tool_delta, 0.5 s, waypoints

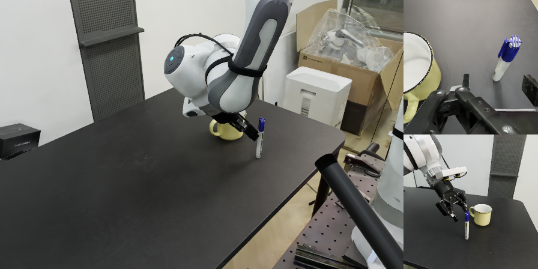R 131 529 834, 56 74 36, 52 2 -86, 67. Camera 624, 0 54 84, 100 0 0

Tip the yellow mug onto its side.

R445375441498507498477
